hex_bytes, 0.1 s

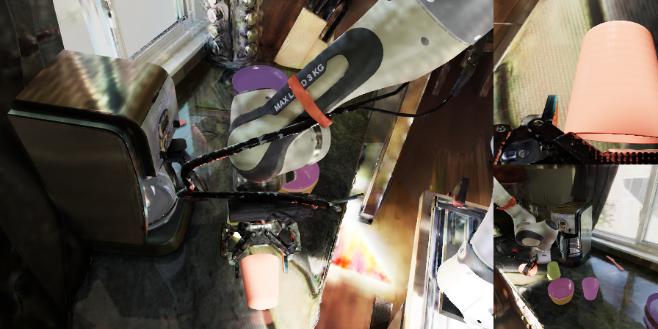R 28 651 358, 5 84 -54, -99 -1 -11, 88. Camera 684, 0 70 71, 100 0 0

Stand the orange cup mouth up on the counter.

7FE7FB805800800800007
